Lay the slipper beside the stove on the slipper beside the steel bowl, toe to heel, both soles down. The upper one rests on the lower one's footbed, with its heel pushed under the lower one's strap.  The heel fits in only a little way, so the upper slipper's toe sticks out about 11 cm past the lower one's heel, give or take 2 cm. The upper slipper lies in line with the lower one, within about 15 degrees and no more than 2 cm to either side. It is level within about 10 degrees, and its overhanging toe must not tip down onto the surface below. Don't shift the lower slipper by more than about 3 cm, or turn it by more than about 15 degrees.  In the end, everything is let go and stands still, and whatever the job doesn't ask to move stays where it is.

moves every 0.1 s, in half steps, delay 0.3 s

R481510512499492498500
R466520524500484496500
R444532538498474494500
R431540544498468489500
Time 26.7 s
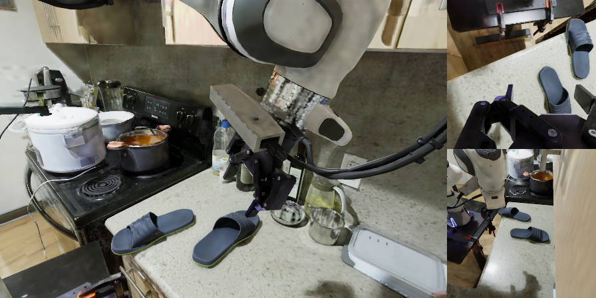C524 R509564337463593507459477588087e421473299

R422542545499468487500
R418542543500468486500
R418542538501468487500
R419542537503466486500
R443530522502476489500
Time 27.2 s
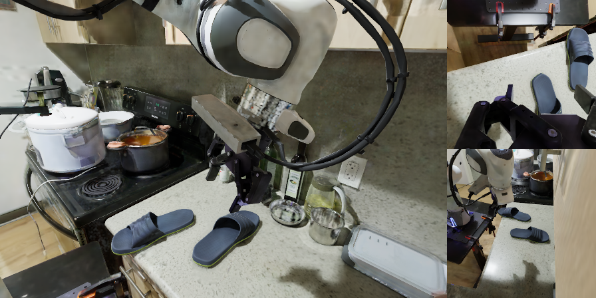C524 R497572347465594498442480579087e417473298

R443530522502476489500
R441532526503474486500
R432538534503470486500
R445530526502476489500
R444530524504476488500
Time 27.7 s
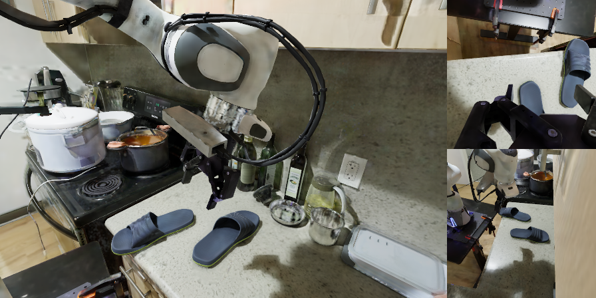C524 R486578355470595493429483569087e412472297

R443534527504474488500
R436540534504470488500
R448530523504476488500
R447532524504476488500
R446534527504474488500
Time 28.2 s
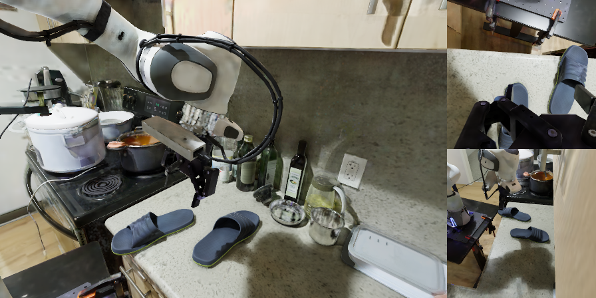C524 R476584361474596489420485558087e409472296

R438540533506470487500
R451530524505478490500
R450532525505476490500
R449534528506476491500
R440542536507472488500
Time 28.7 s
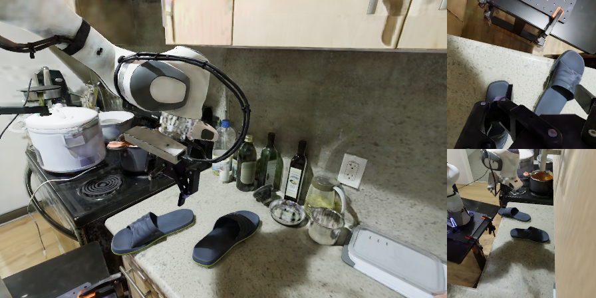C524 R465591369481597487411489545087e408472296

R452532526506478491500
R452538528506474491500
R449542532506472491500
R450544534506472491500
R445552537506466491500
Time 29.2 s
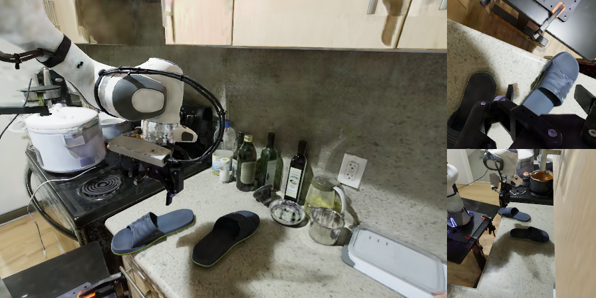C524 R455598375488598486405492530087e407472297

R445556540508460490500
R450558537508456490500
R453556535508454490500
R462552529510452489500
R468548525511452491500
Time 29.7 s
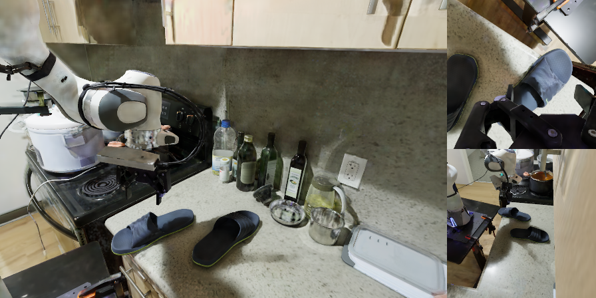C524 R445607383496599488400497508087e408472301

R474542519511452491500
R479538516511454491500
R487526509507466493500
R490524506508466495500
R493520507510466494500
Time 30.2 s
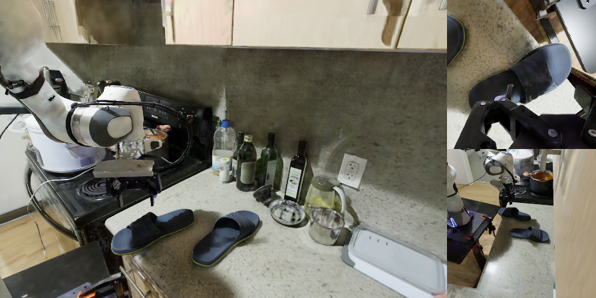C524 R439615388504600493402502480087e410472307

R493518504510468496500
R492518503510468496500
R492518503511464495500
R496514500508468495500
R497516499510470496500
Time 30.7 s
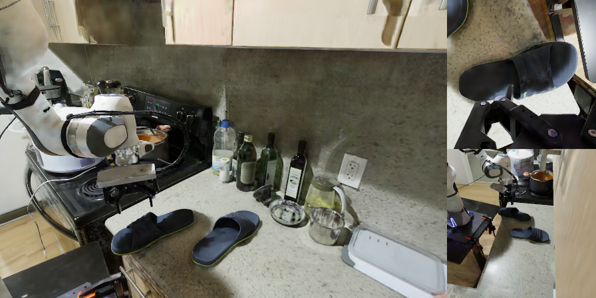C524 R438618389506600498407505464087e411473309

R497516499510472496500
R499512498508478497500
R501508497505486497500
R502502496503492498500
R503500498503494498500
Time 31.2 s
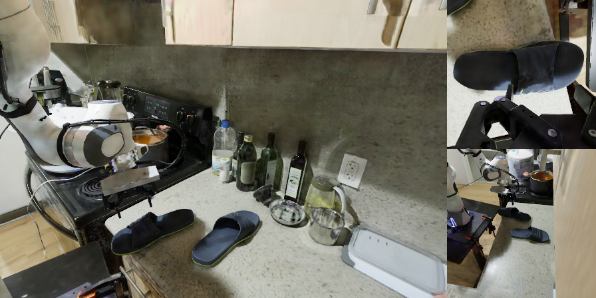C524 R437621390508600504415509449087e412473310

hold
R503498498
R502500496
hold
hold
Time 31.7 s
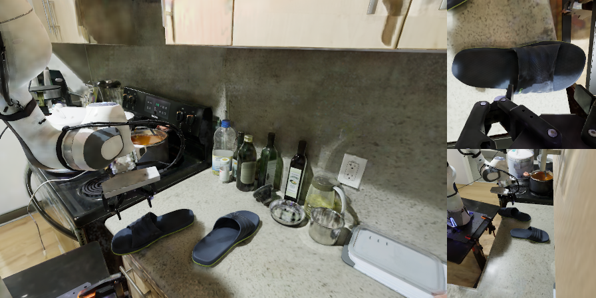C524 R437622390509599505416510446087e412473311

hold
R500496500
R500496500
R500496500
R506500494500502500500
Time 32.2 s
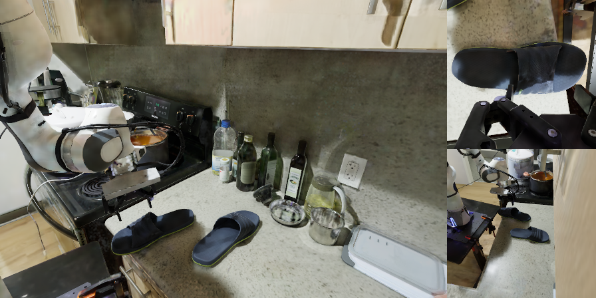C524 R437622390509599506417511446087e412473311

R514504489500504500500
R514520489
R512534492
R511554498
R508572502
R508578505498506504500
R507578507499506506500
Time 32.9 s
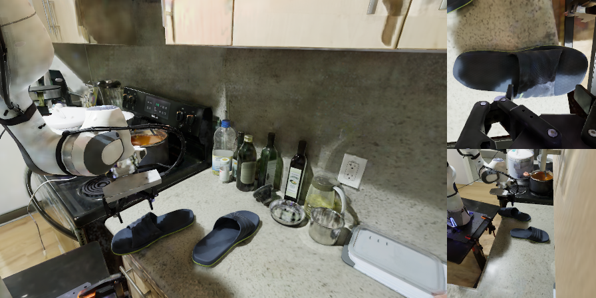C524 R439625388511599507418513445087e415474314

R509562513499506506500
R508548516498508504500
R508532516498508504500
R505522516499506503500
R502516515
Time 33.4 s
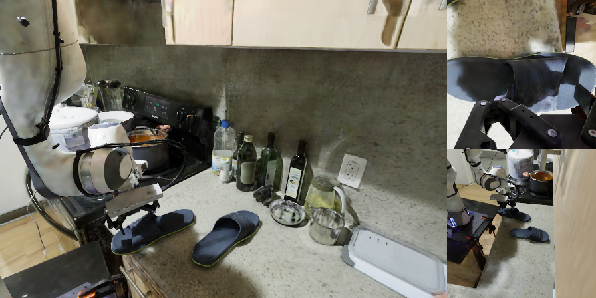C524 R440635387510599506417511445087e422476322

R503514512
R502514511
R502514511
R502512511498504501460
R500510507498504501460
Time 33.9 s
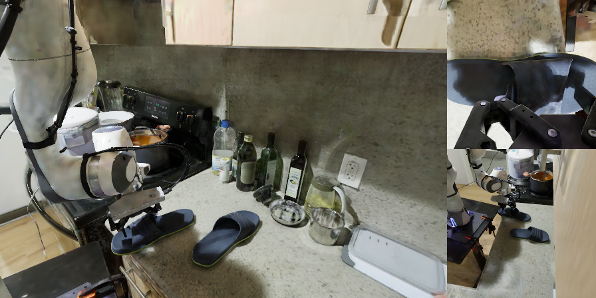C524 R440636388509599506417511446087e424478326

R500506504500502500460
R498502501500500500460
R499482498500500500460
R501464497500500500460
R511434484500496500460
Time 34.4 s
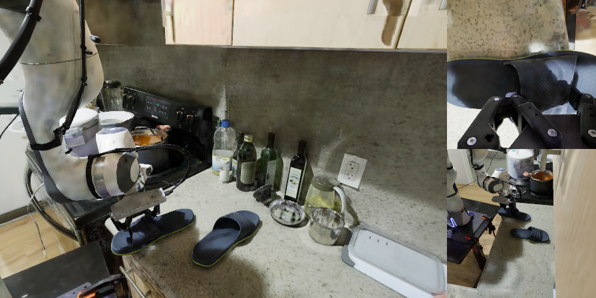C524 R440638389509599506416511447063e425478327

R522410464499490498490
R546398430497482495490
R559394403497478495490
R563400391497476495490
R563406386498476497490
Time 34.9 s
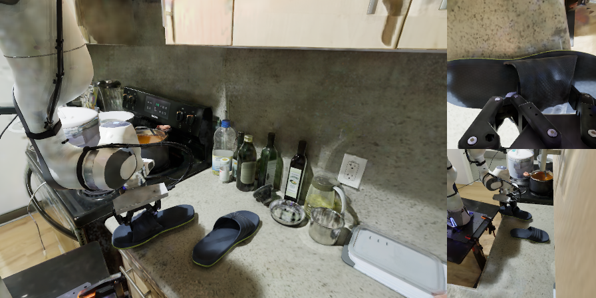C524 R442631390506600507416509446063e420476320

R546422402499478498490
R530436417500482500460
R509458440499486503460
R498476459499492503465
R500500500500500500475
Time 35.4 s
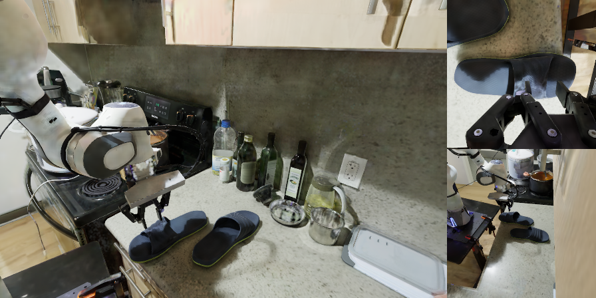C524 R456616375508599506424511435029e410472300

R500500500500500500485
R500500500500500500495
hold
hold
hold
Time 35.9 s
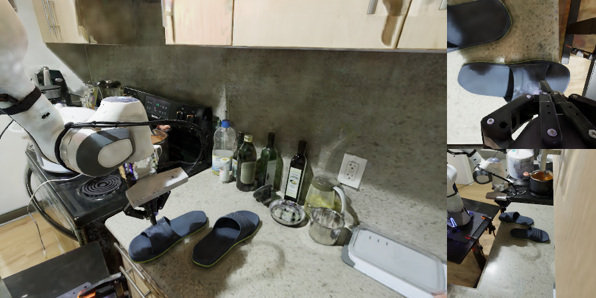C524 R456614374508599507425511434000e408472295

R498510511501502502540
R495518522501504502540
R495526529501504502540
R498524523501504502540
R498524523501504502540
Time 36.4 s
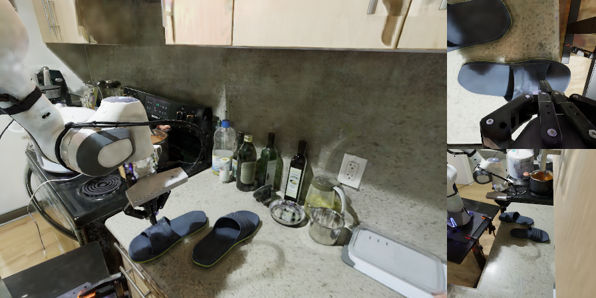C524 R456615375508599507425511435012e408472297

R498520520501504502540
R498518520501502502540
R497516518501502502538
R497516518501502502529
R495514518501504502519
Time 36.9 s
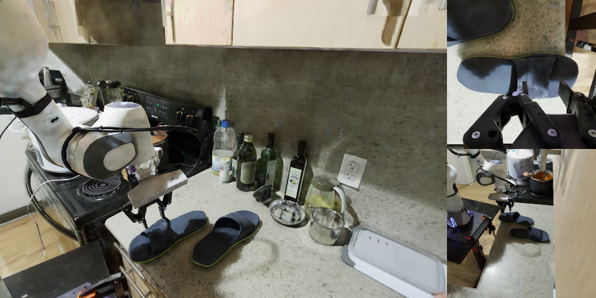C524 R455619380508599508424511436063e412472303

R495514518501504502510
R496510512
R497508507
R498504504
hold
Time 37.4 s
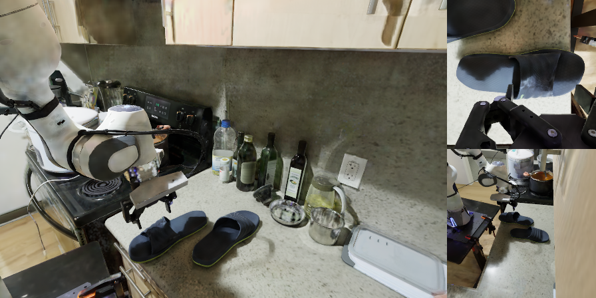C524 R455621382508599508424511436087e414473307

hold
hold
hold
hold
hold
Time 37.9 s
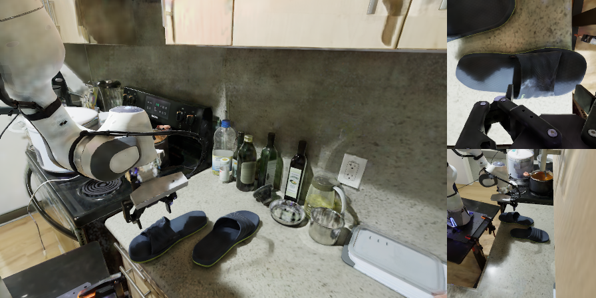C524 R454621383507599508423511437087e415473308

hold
hold
R497522502499502503500
R494544506499504503500
R494544506
R499552506
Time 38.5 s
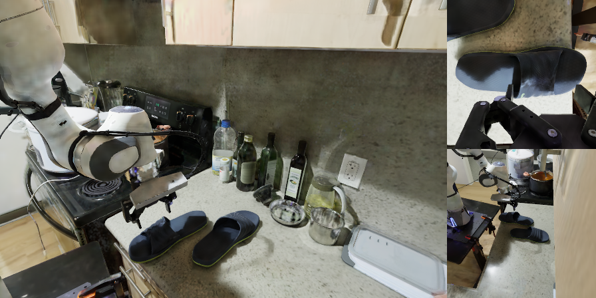C524 R454622383507599509423511438087e416473310

R503550505
R507548507
R506544506
R506538506
R508532505
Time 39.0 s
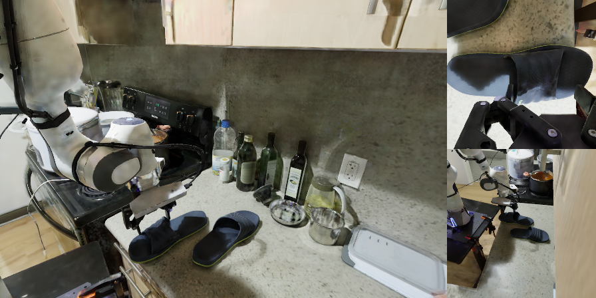C524 R453630384506599509421510439087e420475317

R511526502
R510518501
R509516499
R509516499
R507512500
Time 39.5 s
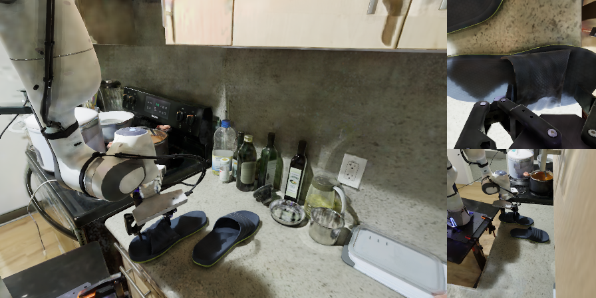C524 R453636384506599508421510439087e425477324

R504508500
R503506501
R503504501
hold
hold
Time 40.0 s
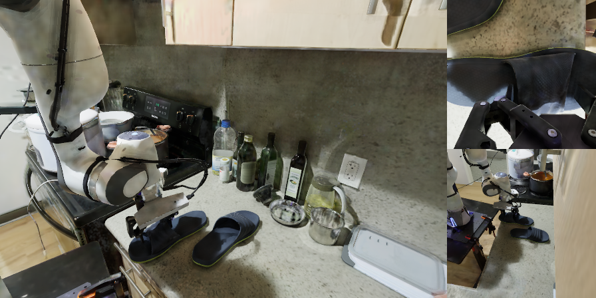C524 R454638385505599508421509439087e427478326

R502502499499498498460
R500502500500498500460
R500502500500500500460
R500500500500500500460
R498500497500500500460
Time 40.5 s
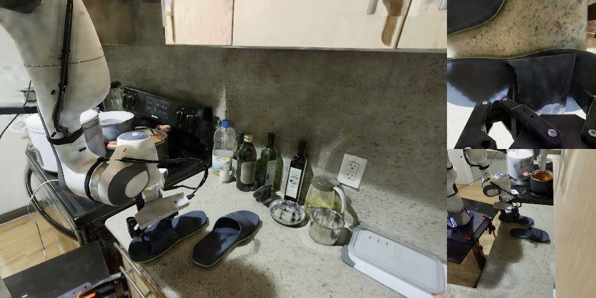C524 R454638385506599508422510439069e427479327

R498500497500500500460
R498500497500500500460
hold
hold
hold
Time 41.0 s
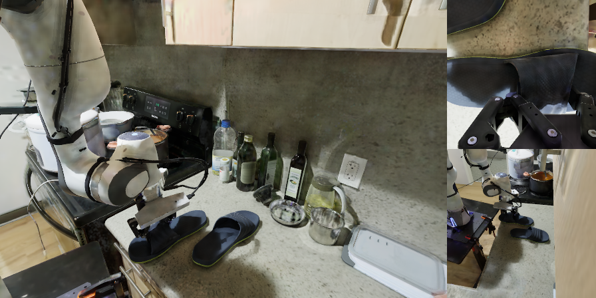C524 R454638385506599509422510439063e427478326

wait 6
R499488498
R499476498
R500452493
R502426489
R509406473498496501490
R516392459498492501490
R520394442500490500490
R520398430501490502490
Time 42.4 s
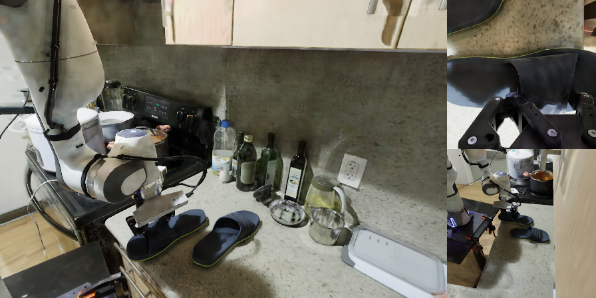C524 R454633384505600508421509439063e423477321

R516414433501490502490
R515426441501492502490
R510446460503494501490
R507462477
R504474488
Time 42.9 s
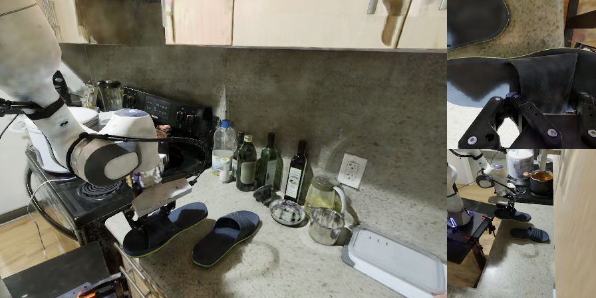C524 R457619374504600507424508435063e412472303

R506480494
R508480497
R509482499
R507486500
R504490502
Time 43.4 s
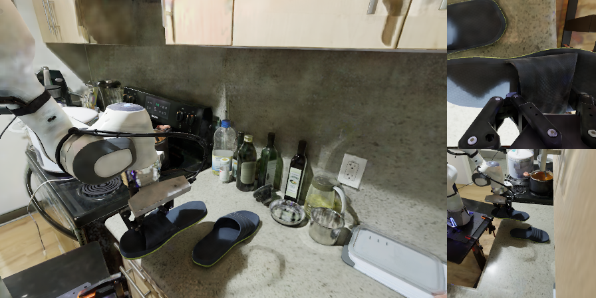C524 R457617371504600508425509435063e408472296

R500496504
R499500506
R500502504
R500502504
R501504502
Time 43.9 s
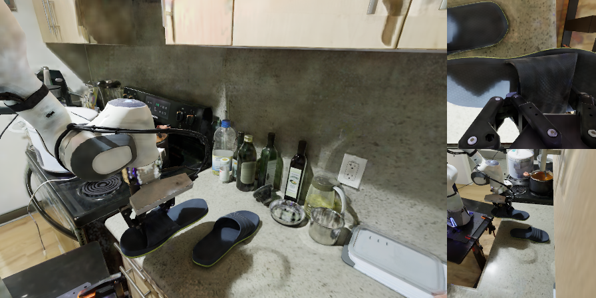C524 R457615371504600509425509434062e407472294

R501504502
R501504502
R501504502
R501504502
hold
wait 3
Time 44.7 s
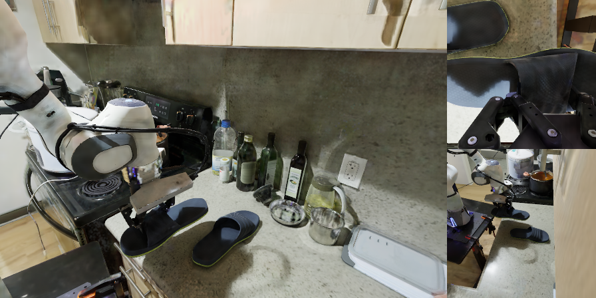C524 R457615372504600509425509434062e407472295

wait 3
R510506486
R522514472498502501490
R538524452
R551534434499498503490
R546532438
